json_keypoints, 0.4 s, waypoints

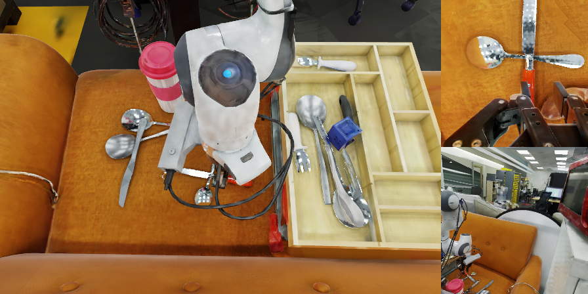R 532 30 37, -7 2 -100, -93 37 7, 31. Camera 776 -18 634, -45 7 -89, 17 99 0
{"arm": {"points": [540.4, 28.6, 157.1, 555.6, 21.1, 35.6, 508.5, 39.8, 39.2]}}

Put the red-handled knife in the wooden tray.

{"arm": {"points": [545.7, 30.5, 133.3, 563.2, 22.1, 12.1, 515.9, 41.0, 14.7]}}
